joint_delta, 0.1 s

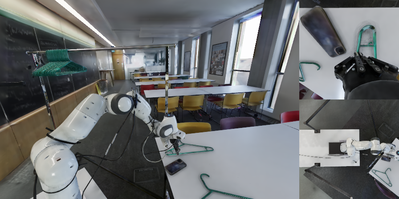R joints 4 50 -15 -94 9 153 26, 707 -142 22, 15 -15 -98, 63 78 -2, 6. Camera -22 -540 721, 70 66 -29, 68 -73 -3

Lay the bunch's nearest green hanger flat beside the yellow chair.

R495497505492512509496494
